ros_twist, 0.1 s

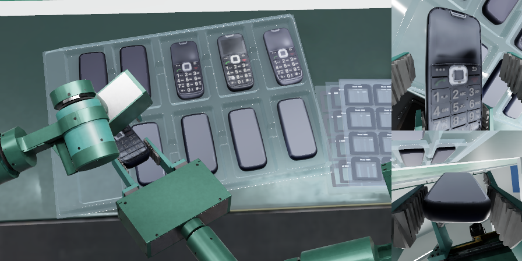R 380 98 114, 80 55 -25, -51 84 20, 54. L 421 128 116, 25 -5 -97, 61 -77 19, 78. Camera 25 6 1051, 39 -1 -92, -3 -100 0

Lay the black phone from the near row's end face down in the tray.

right_twist: {linear: {x: -0.003, y: 0.009, z: -0.002}, angular: {x: 1.82, y: 1.28, z: -0.57}}
right_gripper: {position: 0.042}
left_twist: {linear: {x: 0.000, y: 0.000, z: 0.000}, angular: {x: 0.00, y: 0.00, z: 0.00}}
left_gripper: {position: 0.078}
